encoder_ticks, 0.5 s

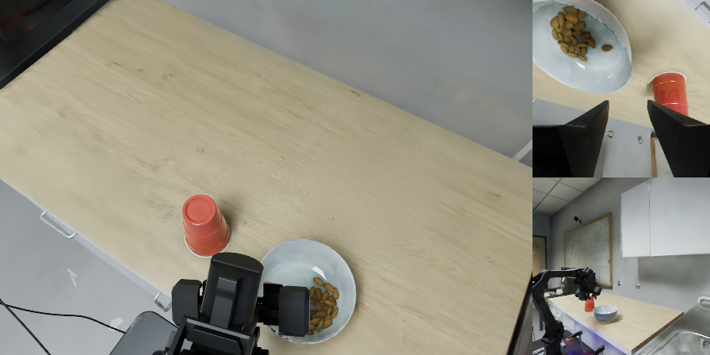R joints 16 66 63 -49 0 168, 300 83 144, 59 16 -79, -42 90 -13, 43. Camera 179 -15 756, 42 25 -87, 51 -86 0
2228,2803,2768,1491,2053,3957,43

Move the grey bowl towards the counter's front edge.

2227,2793,2813,1438,2053,3957,45
